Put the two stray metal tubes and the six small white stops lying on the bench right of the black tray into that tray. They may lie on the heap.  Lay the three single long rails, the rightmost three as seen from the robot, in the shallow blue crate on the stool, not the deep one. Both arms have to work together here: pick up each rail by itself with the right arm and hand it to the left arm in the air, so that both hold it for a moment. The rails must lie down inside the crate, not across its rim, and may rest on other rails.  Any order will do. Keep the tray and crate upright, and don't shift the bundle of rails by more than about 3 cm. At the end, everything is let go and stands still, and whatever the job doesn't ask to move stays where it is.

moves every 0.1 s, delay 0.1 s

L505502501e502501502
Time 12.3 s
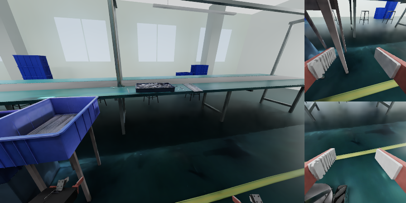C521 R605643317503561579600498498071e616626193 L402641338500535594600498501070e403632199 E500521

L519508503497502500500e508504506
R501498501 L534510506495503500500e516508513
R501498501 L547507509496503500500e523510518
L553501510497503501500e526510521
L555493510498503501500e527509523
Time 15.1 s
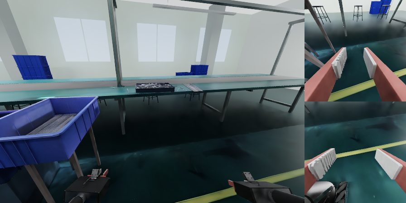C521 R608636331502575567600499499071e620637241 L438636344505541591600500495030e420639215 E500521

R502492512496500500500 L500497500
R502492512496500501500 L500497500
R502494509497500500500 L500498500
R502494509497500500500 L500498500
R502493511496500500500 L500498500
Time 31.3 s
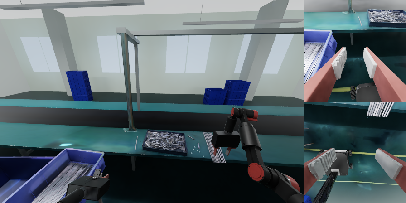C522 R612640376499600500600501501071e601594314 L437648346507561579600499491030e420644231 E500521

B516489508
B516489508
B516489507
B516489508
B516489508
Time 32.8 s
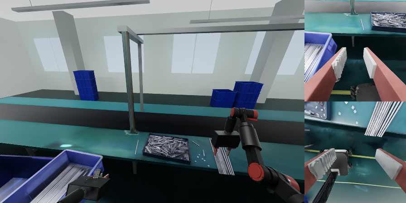C521 R608640375499600500600501499071e596594313 L432648347509561578599499489030e414644233 E500521

B515489508
B515489507
B516489507
B516489508
B516489508
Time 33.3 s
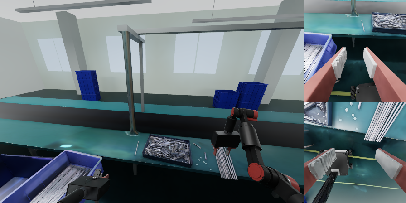C521 R613635381499600500600501501071e602589319 L437643351508561579600499491030e421639236 E500521

B516489508
B516489508
B515489508
B515489508
B515489508
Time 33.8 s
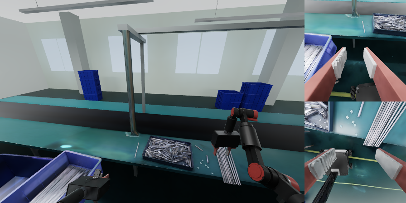C521 R610641373499600500600501500071e598595311 L434649344508561578599499490030e417645230 E500521

B515489508
B516489508
B516489508
B516489508
B516489508
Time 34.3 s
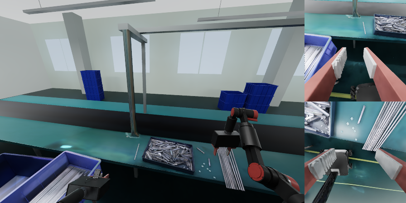C521 R611641381499600500600501501071e600595319 L436649351508561579600499491030e419645236 E500521

B515489507
B515489507
B515489508
B515489508
B516489508
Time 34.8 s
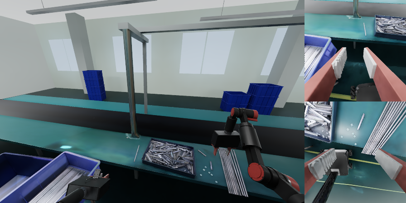C521 R613642379499600500600501499071e601596317 L437649352509561578599499489030e419645238 E500521

B516489508
B516489508
B516488508
B515488508
B515488508
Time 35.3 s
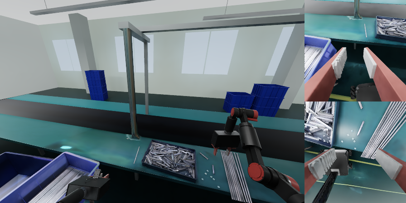C521 R612644376499600500600501499071e599598314 L436652350509561578599499489030e417648235 E500521

B515489508
B515489508
B516489508
B516489508
B516489508
